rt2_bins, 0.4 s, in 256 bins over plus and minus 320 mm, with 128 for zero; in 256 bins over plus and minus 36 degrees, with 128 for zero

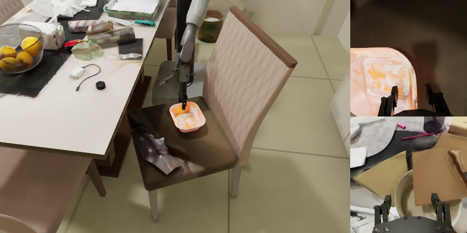R 461 -217 143, 79 13 -60, 15 -99 -1, 72. L -59 594 -276, -2 43 -90, 40 -83 -40, 49. Camera -183 1629 710, 11 -69 -72, -99 -15 -1

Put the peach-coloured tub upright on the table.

0 128 128 128 128 128 128 0 128 128 128 129 128 128 222
